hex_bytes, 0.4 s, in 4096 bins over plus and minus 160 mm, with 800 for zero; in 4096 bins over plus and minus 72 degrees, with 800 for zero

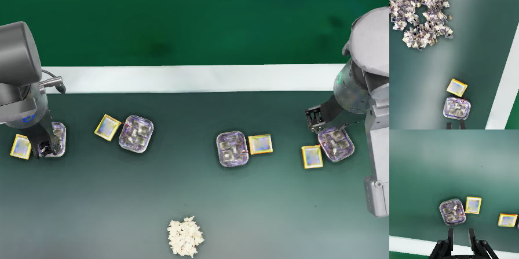R 196 807 203, 0 100 0, -99 0 -17, 23. L -182 804 187, 1 100 0, -27 1 96, 13. Camera 857, 1 97 23, 100 -1 0

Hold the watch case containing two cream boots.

800800800800800800A897F88028157FA8098B6D4A
